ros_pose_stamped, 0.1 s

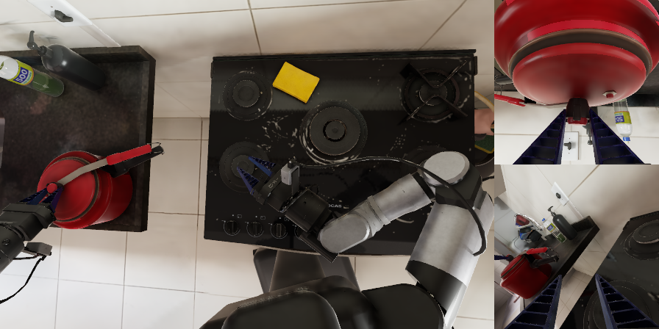R 371 -3 124, 83 55 -6, 40 -68 -61, 48. L 457 489 203, 56 -22 -80, 34 94 -3, 32. Camera 280 -100 896, 11 12 -99, -31 -94 -15
right_pose: {position: {x: 0.3709, y: -0.0035, z: 0.1240}, orientation: {x: -0.729, y: 0.027, z: -0.557, w: 0.397}}
right_gripper: {position: 0.0478}
left_pose: {position: {x: 0.4567, y: 0.4892, z: 0.2034}, orientation: {x: 0.158, y: 0.935, z: -0.068, w: 0.309}}
left_gripper: {position: 0.0325}

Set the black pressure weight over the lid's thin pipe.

right_pose: {position: {x: 0.3709, y: -0.0035, z: 0.1239}, orientation: {x: -0.729, y: 0.028, z: -0.556, w: 0.397}}
right_gripper: {position: 0.0481}
left_gripper: {position: 0.0557}
